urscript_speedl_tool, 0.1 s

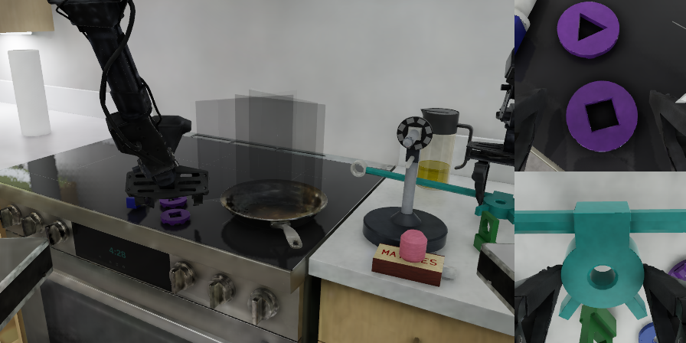R 452 337 783, 0 100 5, 84 3 -54, 58. L -168 358 843, -4 63 78, 100 0 5, 77. Camera 397, 0 33 94, 100 0 0

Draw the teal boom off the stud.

speedl(in_tool([0.005, -0.006, 0.060, -0.01, -0.01, 0.02]), a=5) # right
rq_move(107) # right
speedl(in_tool([0.000, 0.000, 0.000, 0.00, 0.00, 0.00]), a=5) # left
rq_move(0) # left
